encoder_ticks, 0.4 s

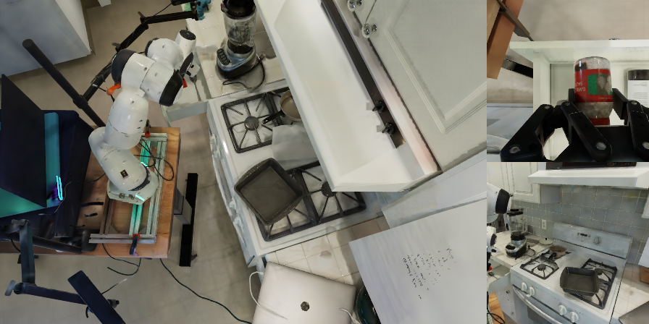R joints 38 33 35 -123 -4 135 56, 91 494 -22, -35 -15 -93, -33 95 -3, 46. Camera 457 -399 1404, -1 34 -94, 100 2 0
2477,2426,2446,650,2003,3588,2682,46

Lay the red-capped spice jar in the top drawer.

2502,2561,2407,705,1970,3650,2665,5
